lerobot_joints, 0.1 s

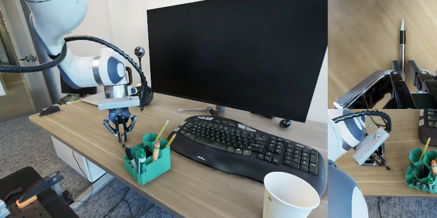R joints 2 51 19 -93 -28 130 -18, 611 195 14, -11 -13 -99, -81 59 1, 20. Camera 258 -332 388, 70 60 -38, 64 -77 -4
{"j1.pos": 2.5, "j2.pos": 50.9, "j3.pos": 19.0, "j4.pos": -92.5, "j5.pos": -28.0, "j6.pos": 129.6, "j7.pos": -17.8, "grip.pos": 23}

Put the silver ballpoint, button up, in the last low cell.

{"j1.pos": 2.5, "j2.pos": 50.9, "j3.pos": 18.9, "j4.pos": -92.5, "j5.pos": -28.1, "j6.pos": 129.6, "j7.pos": -17.8, "grip.pos": 20}
